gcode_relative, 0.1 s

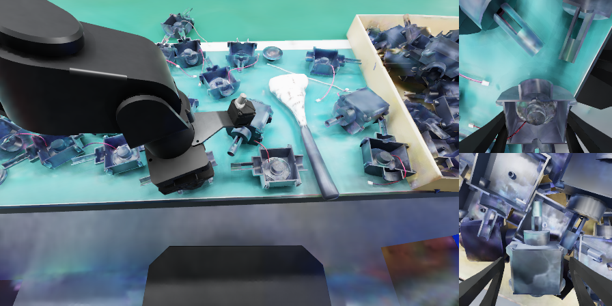R 377 -437 63, 24 12 -96, 42 -91 -1, 75. L 362 88 26, 5 -9 -100, -94 -35 -1, 58. Base. Camera 219 27 316, 51 -1 -86, 0 -100 0

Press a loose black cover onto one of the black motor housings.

T1 G91 G1 X-0.1 Y0.0 Z-0.9 A-0.1 B0.2 C0.1 S76.1
T2 G91 G1 X0.0 Y0.0 Z0.0 A0.0 B0.0 C0.0 S16.9
